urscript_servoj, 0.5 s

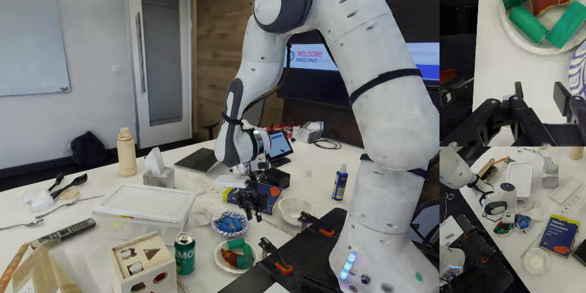R joints 11 33 -15 -139 12 151 71, 365 -57 109, -34 0 -94, 94 5 -34, 40. Camera -111 556 653, 69 -63 -34, -67 -75 3
servoj([0.1898, 0.5751, -0.2628, -2.4336, 0.2130, 2.6419, 1.2391])
rq_move(139)

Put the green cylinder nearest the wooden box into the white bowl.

servoj([0.5181, 0.6643, -0.2431, -2.6074, 0.4350, 3.1845, 1.8299])
